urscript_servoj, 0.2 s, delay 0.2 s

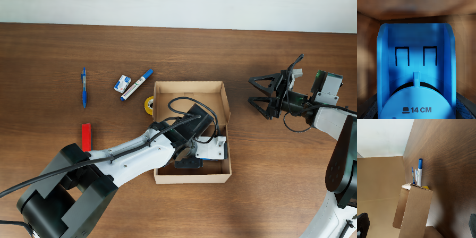R joints -15 124 70 3 -72 40, 467 -206 96, 43 87 -24, -11 -22 -97, 92. L joints -42 113 69 -24 5 48, 310 -51 27, 22 -32 -92, -98 -4 -22, 55. Camera 58 6 811, 40 -1 -91, 3 -100 2
servoj([-0.2690, 2.1578, 1.2263, 0.0445, -1.2542, 0.7045]) # right
rq_move(16) # right
servoj([-0.7344, 1.9648, 1.1977, -0.4148, 0.0829, 0.8305]) # left
rq_move(113) # left

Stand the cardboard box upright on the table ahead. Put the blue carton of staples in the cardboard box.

servoj([-0.2379, 2.2285, 1.1906, 0.3431, -1.3353, 1.0436]) # right
rq_move(0) # right
servoj([-0.7344, 1.9695, 1.1960, -0.4183, 0.0829, 0.8358]) # left
rq_move(217) # left
